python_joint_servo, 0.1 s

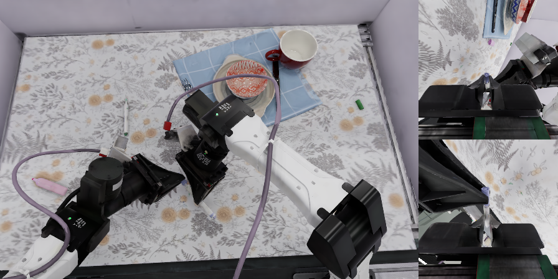R joints 39 124 107 -75 -40 -1, 222 20 114, -42 48 -77, 49 -59 -64, 11. L joints -28 74 34 1 19 -76, 265 69 114, 52 -62 -59, 37 -46 81, 11. Camera 146 1 746, 32 -2 -95, -4 -100 0
right.servo_j([0.683, 2.158, 1.860, -1.303, -0.703, -0.022])
right.gripper.move(0.011)
left.servo_j([-0.483, 1.287, 0.601, 0.015, 0.327, -1.328])
left.gripper.move(0.011)

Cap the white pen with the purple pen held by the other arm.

right.servo_j([0.678, 2.181, 1.907, -1.236, -0.704, -0.025])
right.gripper.move(0.000)
left.servo_j([-0.509, 1.277, 0.584, -0.002, 0.377, -1.352])
left.gripper.move(0.000)
